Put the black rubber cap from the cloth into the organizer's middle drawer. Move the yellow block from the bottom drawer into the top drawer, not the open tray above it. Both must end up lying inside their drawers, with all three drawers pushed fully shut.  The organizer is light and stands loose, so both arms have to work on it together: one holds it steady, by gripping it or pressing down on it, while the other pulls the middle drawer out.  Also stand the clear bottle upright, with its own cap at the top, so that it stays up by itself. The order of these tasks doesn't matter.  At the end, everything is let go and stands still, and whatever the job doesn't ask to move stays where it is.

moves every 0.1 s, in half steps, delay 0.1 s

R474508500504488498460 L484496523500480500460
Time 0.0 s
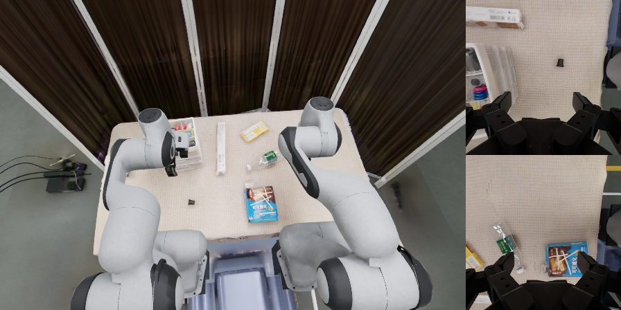C561 R564734373500600499505499400085e569650255 L438735368501600500505500400085e444650250

R446518499508476497460 L468494543500460500460
R400534498515454493460 L445490578500432500460
R362550492519440492460 L425492604496412500463
R337564486521428492460 L415496623494400499479
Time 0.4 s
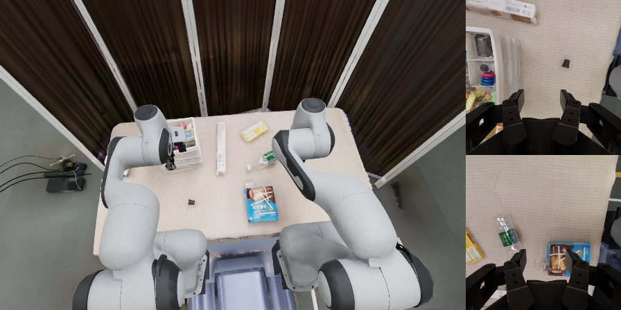C561 R556735374502600503518503402049e570650255 L434732372501600503526503403046e445648254

R327568483521422492460 L412500635492394497488
R327570483521420492468 L416508641492394497500
R328570488521420492484 L418514642494392496500
R328574492519420490495 L420522642494392496500
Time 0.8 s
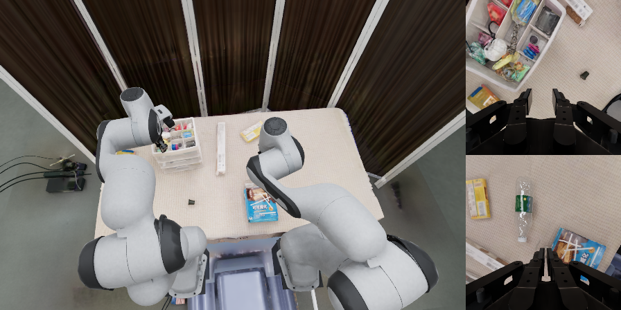C561 R530742373504598517554512417004e573649257 L420730389499600503572503430030e446643272

R328576494519418490500 L420528640496392496500
R330578498519418488500 L422534636496394496500
R328580498519418486500 L421538632496396496500
R325578499517418485499 L432536613496414498500
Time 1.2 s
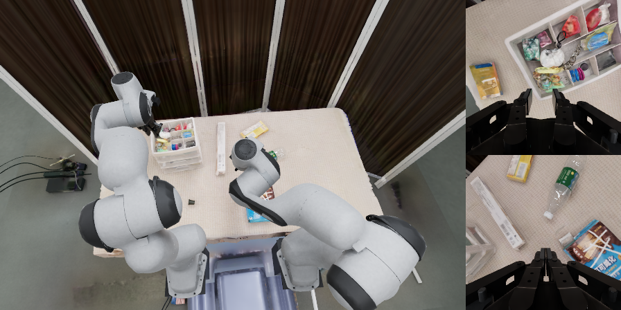C561 R504750372499595532583518447002e570645266 L408733407499600502598501479030e441642293

R319576501515418485499 L442532595496430498500
R317572509515422487499 L463522563498456500500
R316570517515428491499 L479512536498474500500
R327566526512442499499 L489504517498488502500
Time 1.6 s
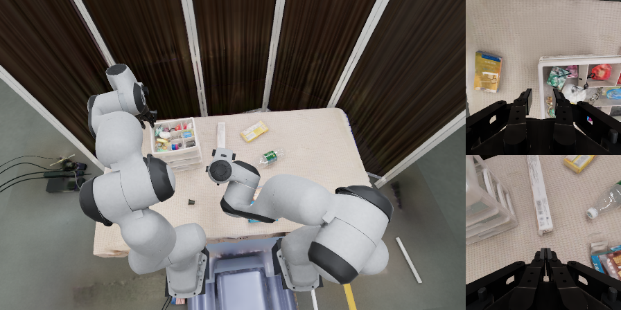C561 R480759371492590542598513489002e559643282 L401737420500600501599500512030e435645308

R337562530510452505499 L494500505498494502500
R348556537507464511499 L494500503
R354554544505470512499 L494504501
R358552546505476514499 L496504500
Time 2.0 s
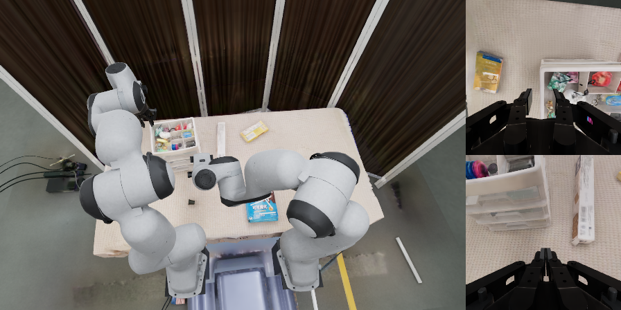C561 R458766375481586548598513516002e550645305 L400737421500600501599500516030e435645309

R361550551507480515499 L496506500
R380548546507486513499 L496504500
R396544539507490511499 L496504500
R430534526505494506499
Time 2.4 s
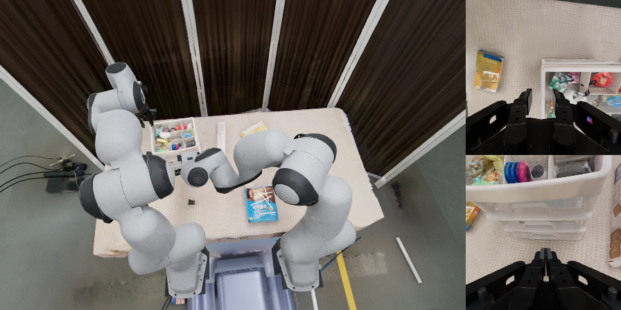C561 R440771381469582549594519527002e545652324 L400737421500600500599500516030e435645310

R456522516
R477512508
R488506505
R492504503
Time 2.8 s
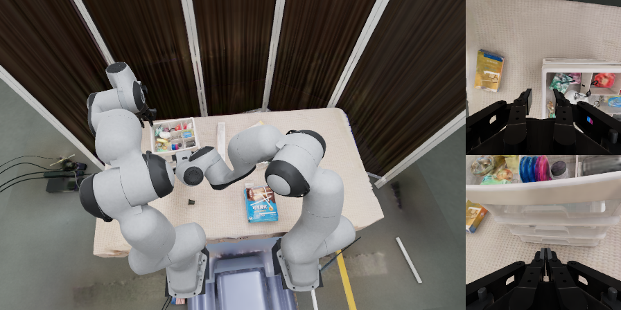C561 R434774384466581548593521529002e541656330 L400738422500600500599501516030e434646310

R494506503
R494506501
R496506502
R496506502
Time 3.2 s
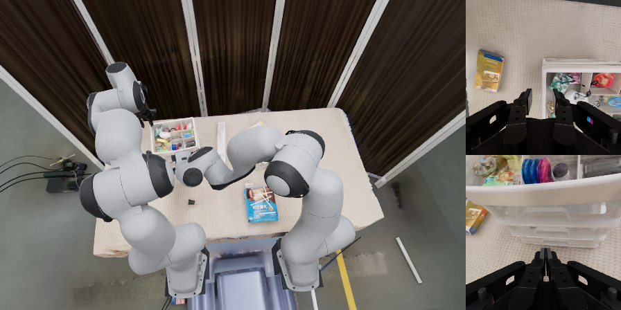C561 R434773384466580550593521529002e541657330 L400738422500600500599501516030e434646310

R498506502
R498504502
hold
hold
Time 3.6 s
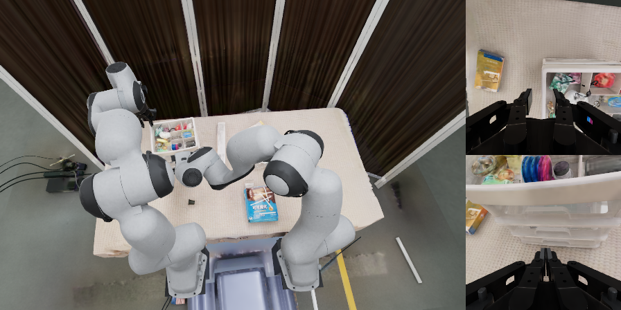C561 R433774384467580550593521529002e540657331 L400738422500600500599501516030e434646310

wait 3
L502514500
L502528502
L502542504
L501552506502498500500
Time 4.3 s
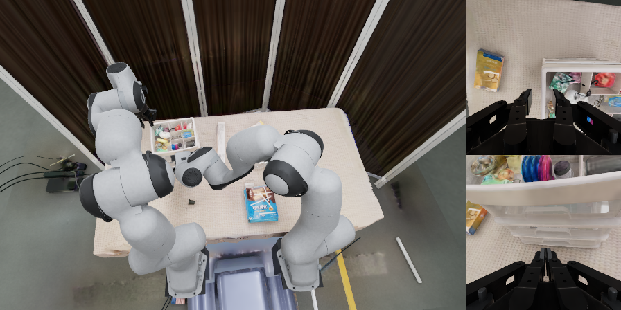C561 R433774384467580550593521529002e540657331 L400739421500600499599500516030e434646310

L499556510
L499554510
L499548508
L499542508
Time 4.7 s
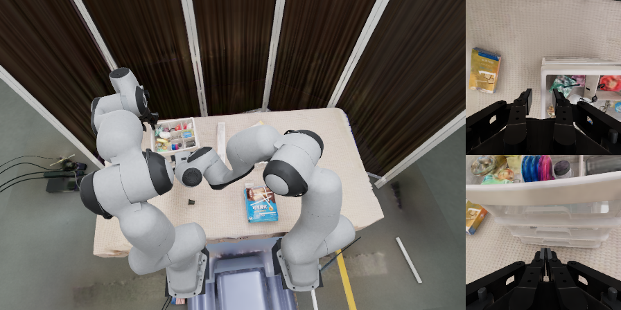C561 R433774384466580550593521529002e540657331 L400745421500600498599500517030e433647312

L499528508
L499518508
L499512508
L499508508
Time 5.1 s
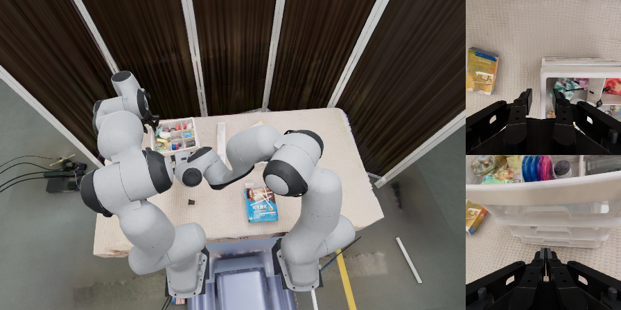C561 R433774384466580550593521529002e540657331 L400748421500600498599500517030e433647314

L499508508
L499508506
L500508502
L502504502
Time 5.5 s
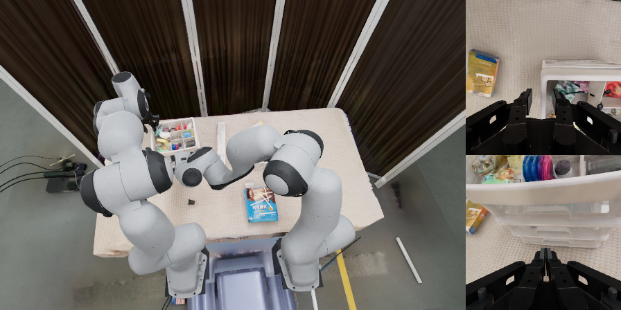C561 R433774384466580550593521529002e540657331 L400749422500600500599500517030e433647314

L502502500
hold
hold
hold
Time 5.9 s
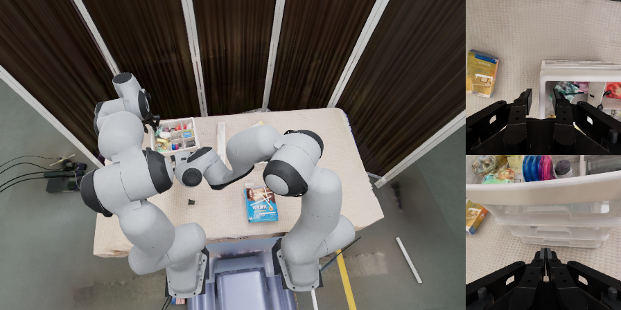C561 R433774384466580550593521529002e540657331 L400750422500600500599500517030e433647314

hold
hold
L498500500498500500470
L498500500498500500470
L498500500498500500472
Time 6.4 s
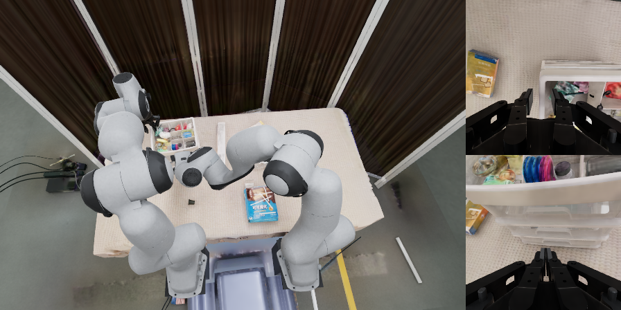C561 R433774384466580550593521529002e540657331 L400750422499600500599500517020e433647314

L498500500500500500488
L502500500500500498495
L502500500500500498495
L502500500500500498495
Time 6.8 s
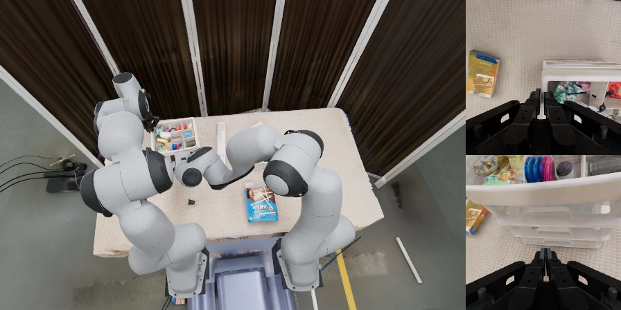C561 R433774384466580550593521529002e540657331 L400750422499600500599501517005e433647314

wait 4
L502504500
L502508500
L502512500
L502516500
L502516500
L502516500
L502516500
L502516500
L502516500
L502516500
L502516500
L502516500
L502516500
L502516500
L502516500
L502516500
L502516500
R500516504 L502516500
R497530508 L502516500
R493558517 L502516500
R488584527 L502516500
R481588535 L502516500
R469580540 L502516500
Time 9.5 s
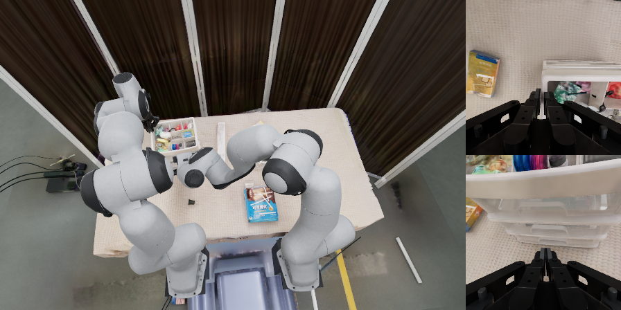C561 R435779385467580550593519530002e540659333 L400750422499600500599501517005e433647314

R458556543 L502516500
R454538544 L502516500
R454524542 L502516500
R459516539 L502516500
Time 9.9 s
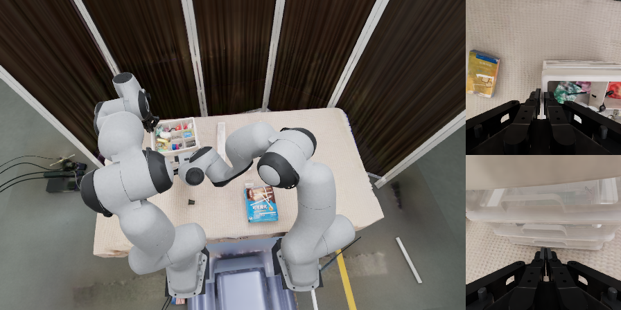C561 R434786389467581549594520529002e538664339 L400750422499600500599501517005e433647314

R461516537 L502516500
R463516535 L502516500
R461520529 L502516500
R460522523 L502516500
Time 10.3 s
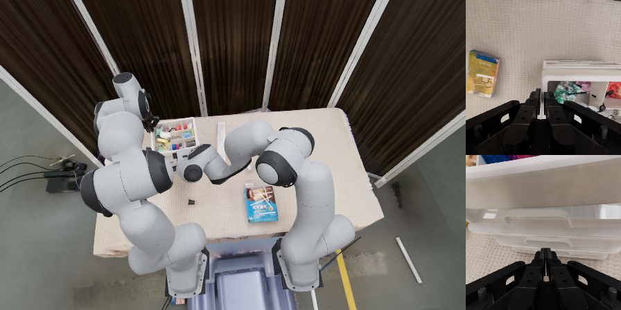C561 R431785393466580549593521529002e537666341 L400750422499600500599501517005e433647314

R457524514 L502516500
R457524510 L502516500
R457522508 L502516500
R459522509 L502516500
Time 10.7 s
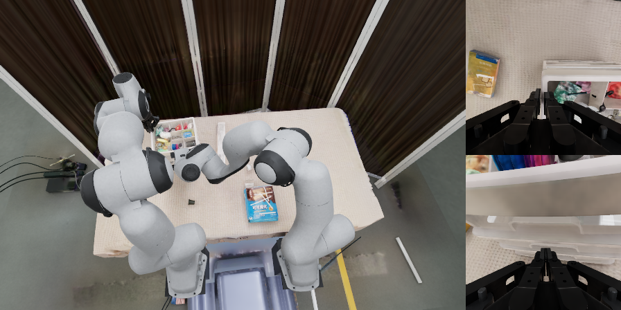C561 R428785394466580550593521530002e536667341 L400750422499600500599501517005e433647314

R465522509 L502516500
R471522510 L502516500
R477522510 L502516500
R479522510 L502516500
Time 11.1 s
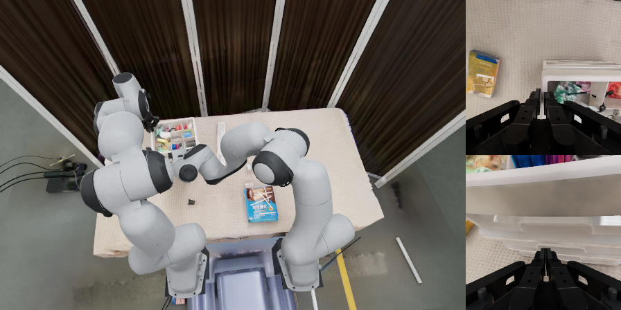C561 R426785394466580550593521530002e534669342 L400750422499600500599501517005e433647314

R481520510 L502516500
R485514507 L502516500
R492508505 L502516500
R494500499 L502516500
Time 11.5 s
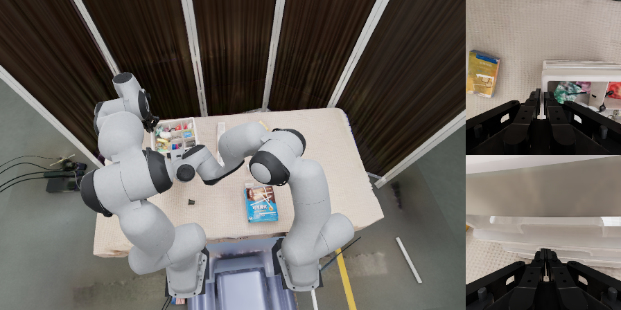C561 R424788395467580550593520529002e532671343 L400750422499600500599501517005e433647314

R494496499 L502516500
R494494499 L502516500
R494494499 L502516500
R494494499 L502516500
R494494499 L502516500
R494494499 L502514500
R494496499 L504514500
R494496499 L504514500
R494494499 L502516500
R495494494 L502516500
R497494488 L504516500
R498492480 L504514500
R498492472 L504514500
R501492462 L504516500
R502492452 L504516500
R505492442 L504516500
R509492437 L504516500
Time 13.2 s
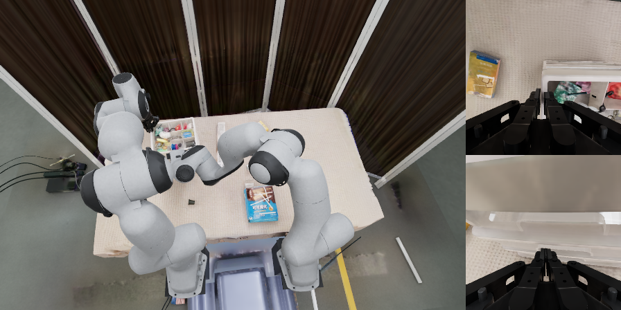C561 R424789394467580550594520529002e532671343 L399750422499600501599501517005e433647314

R514492431 L506516499
R516492431 L508516499
R516492431 L508516499
R516492431 L508516499
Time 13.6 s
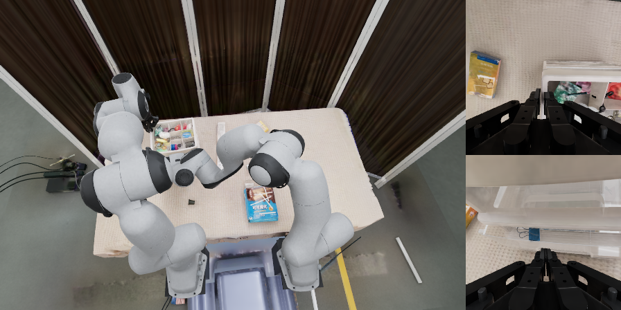C561 R424789389468581549594520529002e531670341 L399750422499600501599501516005e433647314

R516492433 L508516499
R518492433 L508514499
R518492433 L508516499
R518492433 L508514499
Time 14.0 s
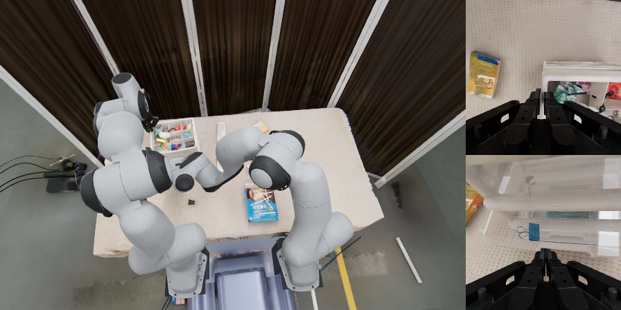C561 R425789384468581549594520529002e531668339 L399750422499600501599501516005e433647314

R517492435 L508516499
R517490437 L508516499
R521490446 L508514499
R524490454 L508516499
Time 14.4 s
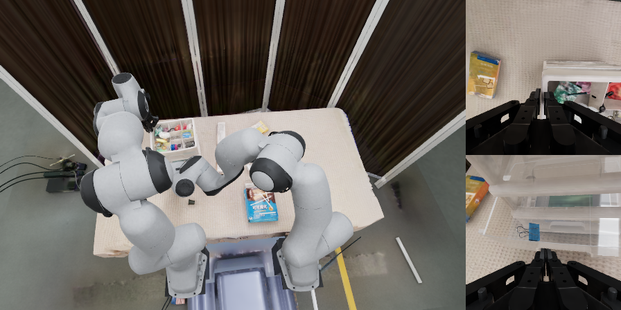C561 R426789378468581549594520529002e531666337 L399750422499600501599501516005e433647314

R527490464 L508516499
R530490472 L508516499
R534490477 L508516499
R538490477 L508514499
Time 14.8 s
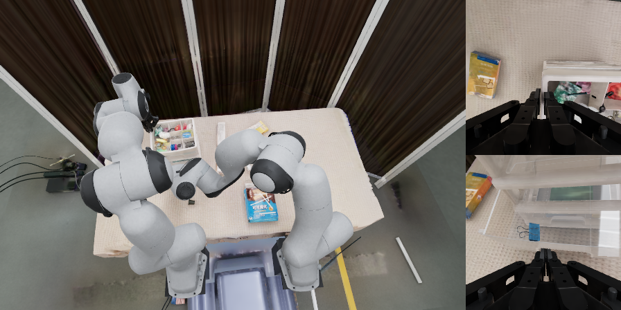C561 R426789376467581549593520529002e531665336 L399750422499600501599501516005e433647314

R543488471 L508516499
R547486468 L508514499
R551484466 L508514499
R553482466 L508516499
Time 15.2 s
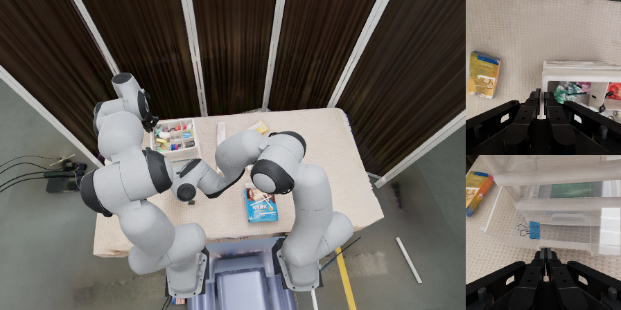C561 R426788374467581548593521529002e532664335 L399750422499600501599501516005e433647314

R550484474 L508516499
R550486482 L508514499
R545490486 L508514499
R545494490 L508514499
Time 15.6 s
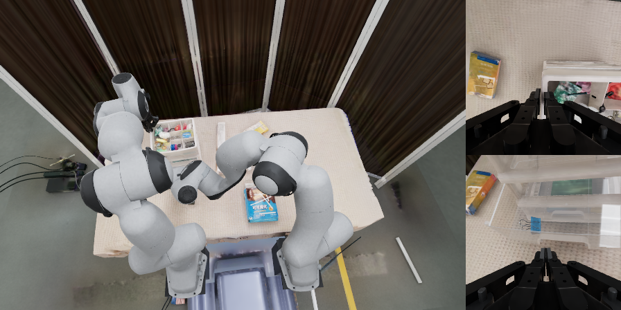C561 R427787372466581549593521530002e532663333 L399750422499600501599501516005e433647314

R543496490 L508516499
R543496490 L508514499
R541496489 L508514499
R535498491 L508514499
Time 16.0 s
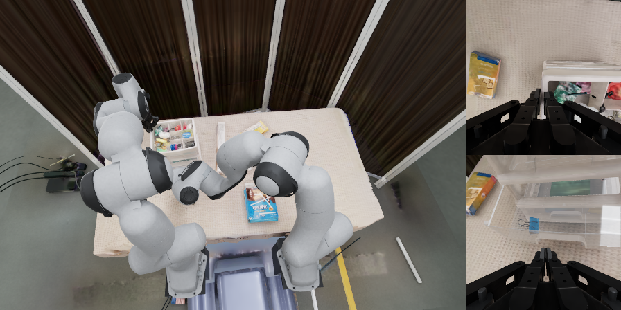C561 R429786371466580549593521530002e533662332 L399750422499600501599501516005e433647314

R525500490 L508516499
R513502493 L508514499
R501504494 L508516499
R494506498 L508516499
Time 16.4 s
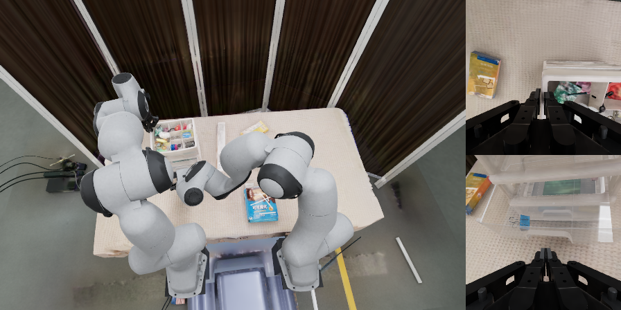C561 R434786370467580550593521529002e535659330 L399750422499600501599501516005e433647314

R492506501 L508516499
R494506501 L508514499
R494506503 L508514499
R494506503 L508514499
R494506503 L508514499
R494506503 L508514499
R494504503 L508516499
R494504503 L508516499
R494502503 L508514499
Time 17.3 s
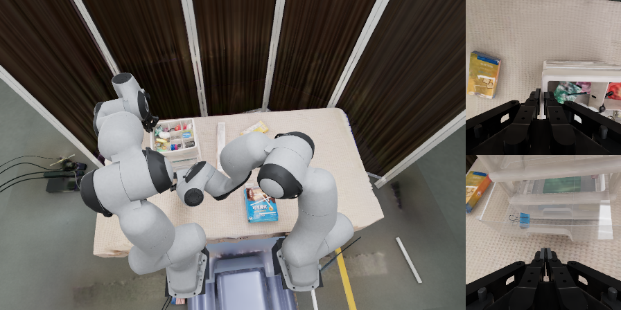C561 R434786370467580550593521529002e535659330 L399750422499600501599501516005e433647314

R494500503 L508514499
R496500502 L508516499
L508516499
L508514499
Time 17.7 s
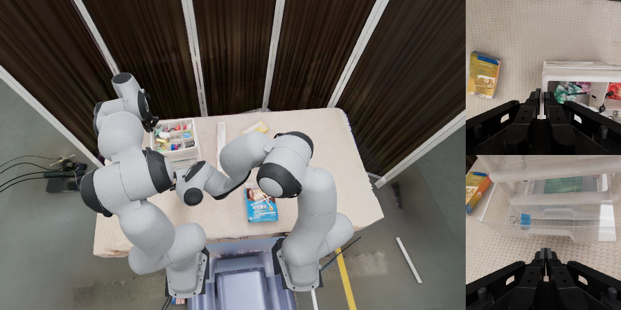C561 R433786370466580549593521529002e535660331 L399750422499600501599501516005e433647314

L508514499
L508514499
R507482487491506487540 L508514499
R514468477484514475540 L508514499
R514466477484512475540 L508516499
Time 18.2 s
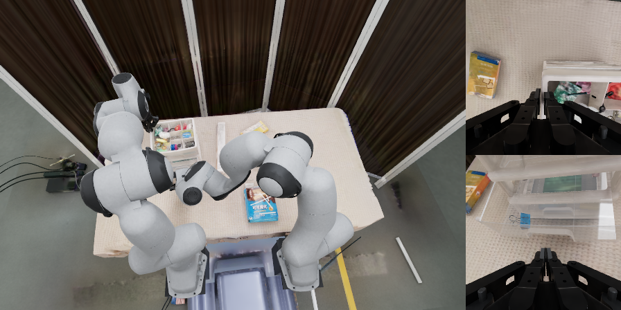C561 R433787369469582548594520527008e535660331 L399750422499600501599501516005e433647314

R527472460476516474539 L508516499
R545488442464522475526 L508514499
R565514421448528472514 L508514499
R576532406438530473500 L508514499
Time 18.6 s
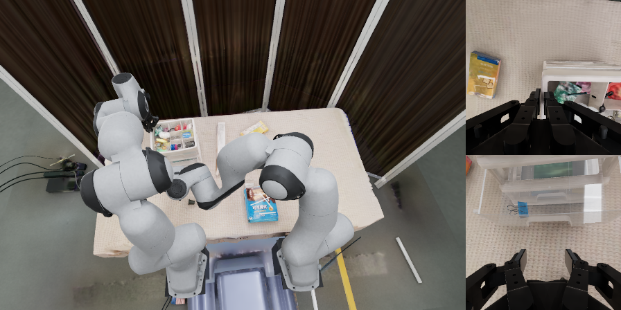C561 R434784363484592536598511515053e536658329 L399750422499600501599501516005e433647314

R574538410442528477500 L508514499
R565542419447524482500 L508516499
R547532444463516489500 L508514499
R531524462477508492500 L508514499
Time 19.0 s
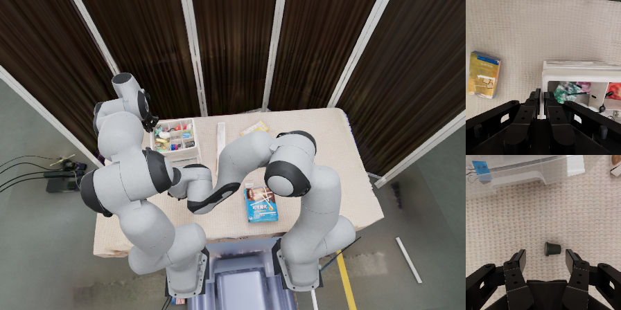C561 R442788352497599511600503499055e538658331 L399750422499600501599501516005e433647314

R522514476486502495500 L508516499
R518508479490500495500 L508514499
R516502481492500495500 L508514499
R515500483494500496500 L508514499
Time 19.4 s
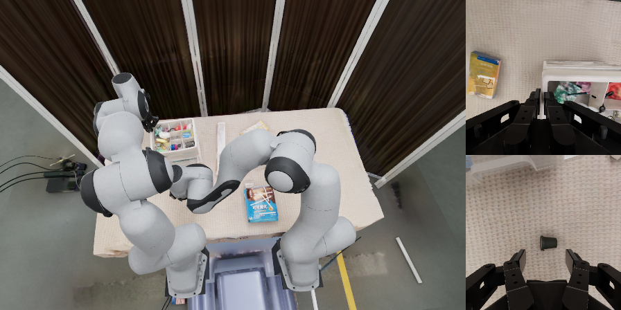C561 R443790350498600506600502496055e539660334 L399750422499600501599501516005e433647314

R515500487 L508516499
R515500493 L508514499
R512500497 L508514499
R510498501 L508514499
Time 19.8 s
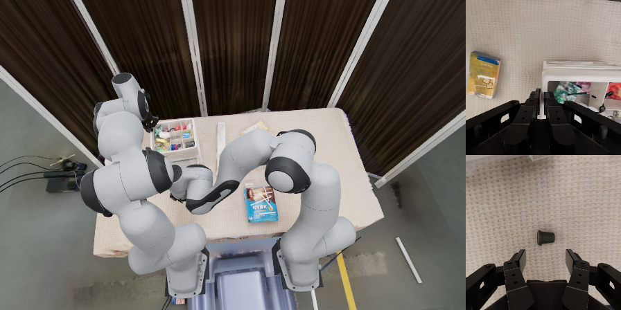C561 R444791348500600503600500496055e539660334 L399750422499600501599501516005e433647314

R506496502 L508514499
R502494504 L508514499
R500494502 L508514499
R500496502 L508516499
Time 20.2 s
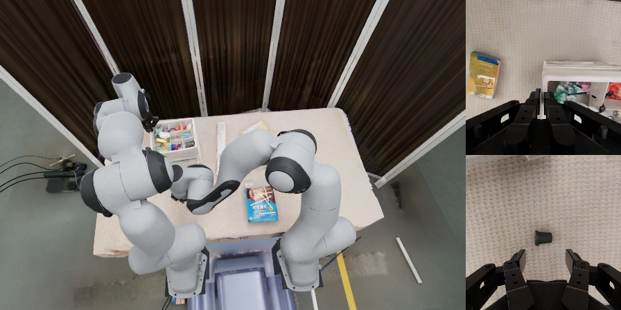C561 R445791348500600503600500496055e539659333 L399750422499600501599501516005e433647314

L508514499
L508514499
L508514499
L508514499
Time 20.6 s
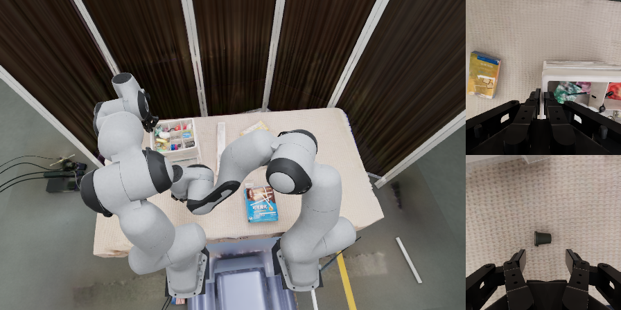C561 R445790348500600504600500496055e539659333 L399750422499600501599501516005e433647314

L508516499
L508514499
L508516499
L508516499
L508514499
R496518506 L508516499
R495534514 L508514499
R492550519 L508514499
R490564521 L508514499
R486566519 L508514499
R483566517 L508514499
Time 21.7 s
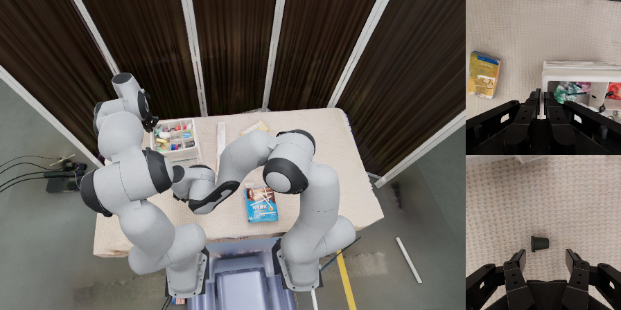C561 R447795350501600504600499496055e538660334 L399750422499600501599501516005e433647314

R479558514 L508514499
R477554512 L508514499
R477538512 L508514499
R477526510 L508514499
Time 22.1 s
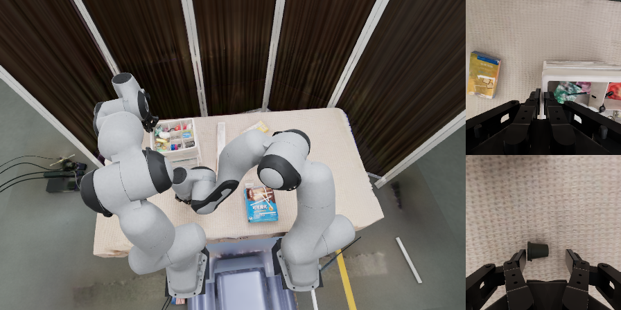C561 R447802350501600502600499497055e535664337 L399750422499600501599501516005e433647314

R479516512 L508516499
R479512512 L508514499
R481512512 L508514499
R483512513 L508514499
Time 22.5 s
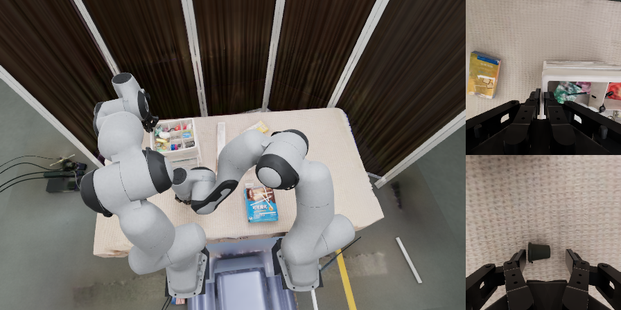C561 R447803350501600502600499497055e534665338 L399750422499600501599501516005e433647314

R485512509 L508514499
R489512507 L508514499
R494508503 L508514499
R498502502 L508514499
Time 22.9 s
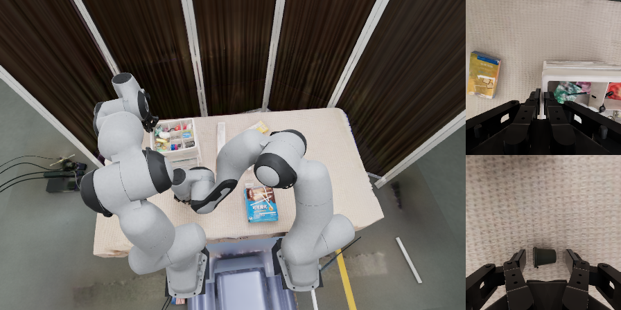C561 R445804352500600504600500496055e534667340 L399750422499600501599501516005e433647314

L508514499
R502494500 L508514499
R502494500 L508516499
R504494500 L508514499
R504494500 L508514499
R504494500 L508514499
R504494500 L508514499
R504494500 L508514499
R504494500 L508514499
R504496500 L508514499
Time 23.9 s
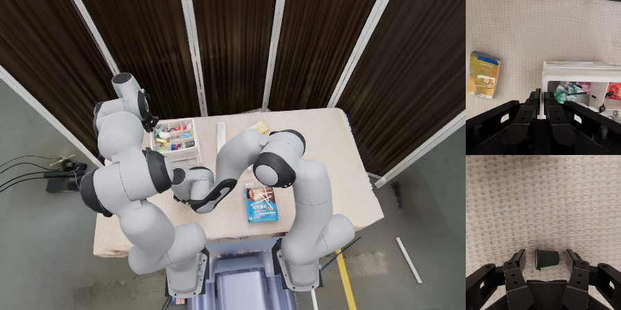C561 R444805352500600503600500496055e533668340 L399750422499600501599501516005e433647314

R504498498 L508514499
R506500497 L508514499
R506500497 L508516499
R506500497 L508514499
R506500497500500500460 L508514499
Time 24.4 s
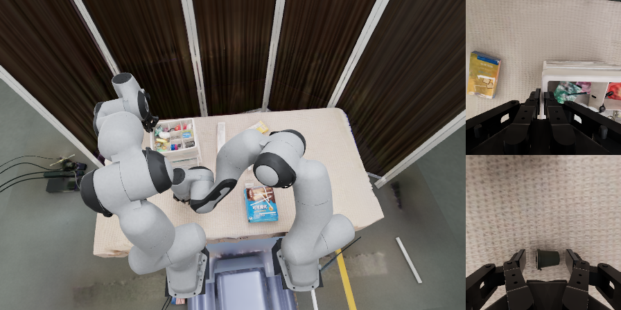C561 R444804352500600504600500496055e533667340 L399750422499600501599501516005e433647314

R506500497500500500460 L508514499
R504500496500500500460 L508514499
R502500498500500500461 L508514499
R500500500498502500475 L508514499
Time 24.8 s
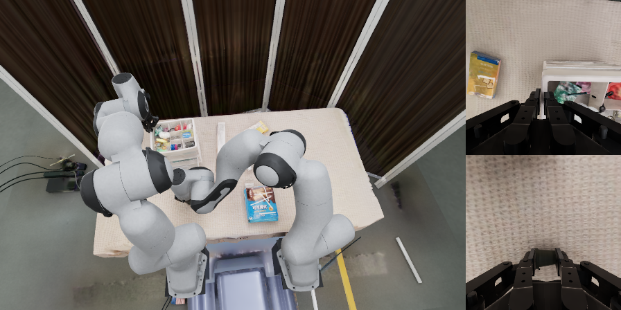C561 R444804352500600504600500496025e533667340 L399750422499600501599501516005e433647314

R500502500498502500475 L508514499
R500502500498502500475 L508514499
L508514499
L508514499
L508514499
L508514499
L508514499
L508514499
L508514499
L508514499
R500482500 L508514499
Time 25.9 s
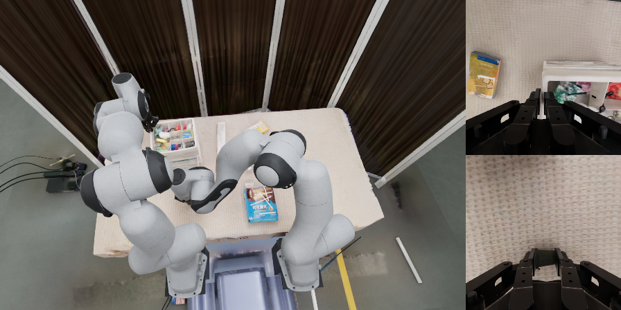C561 R445804352500600504600500496025e534667340 L399750422499600501599501516005e433647314

R500464500 L508514499
R496436506502496500490 L508514499
R493410513506494501490 L508514499
R485386535514488501490 L508514499
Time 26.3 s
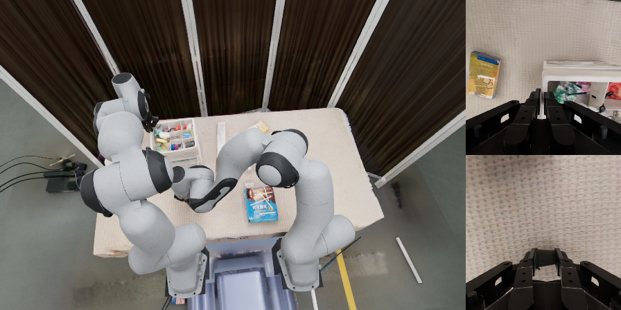C561 R444801352500600502600500494025e535665339 L399750422499600501599501516005e433647314

R478370552520486502490 L508514499
R470362570526482500490 L508514499
R463358581528480500490 L508514499
R461380587528480500490 L508514499
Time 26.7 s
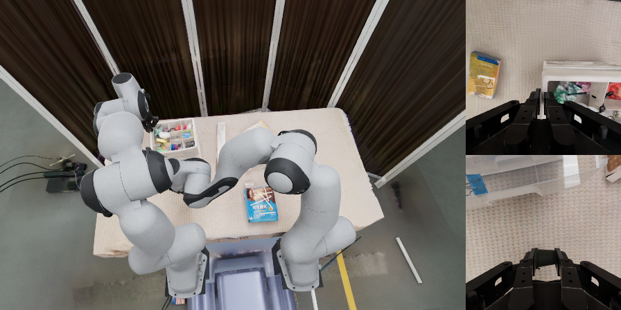C561 R441784359499599511600501499025e539659332 L399750422499600501599501516005e433647314

R460404591524482502490 L508514499
R464440597522482502490 L508514499
R465468605522482500490 L508514499
R467488612522482500490 L508514499
